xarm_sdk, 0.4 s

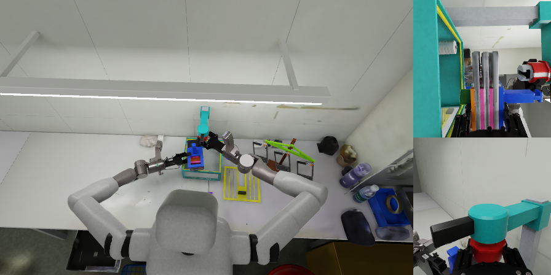R 533 -20 293, 58 82 1, 82 -58 0, 46. L 479 53 168, 33 -94 5, -1 5 100, 50. Camera -126 -46 1235, 57 1 -82, 3 -100 1
right.set_servo_cartesian([532.8, -19.7, 293.1, -16.8, -89.5, -108.5])
right.set_gripper_position(558)
left.set_servo_cartesian([479.4, 53.5, 168.4, 87.4, 0.3, 19.0])
left.set_gripper_position(608)

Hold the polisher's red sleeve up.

right.set_servo_cartesian([532.8, -19.7, 293.2, -15.9, -89.5, -109.4])
right.set_gripper_position(0)
left.set_servo_cartesian([499.1, 49.4, 169.0, 88.7, 0.0, 20.9])
left.set_gripper_position(94)
